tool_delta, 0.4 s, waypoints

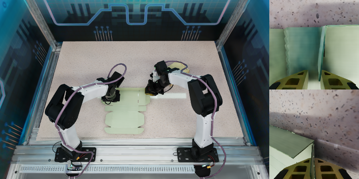R 72 923 510, -55 83 0, 83 55 -3, 1. L -135 930 480, -5 96 27, 100 6 -3, 15. Camera 946, 0 86 50, 100 0 0

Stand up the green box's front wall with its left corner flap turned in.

R494498504501498498499 L525504486496512497501
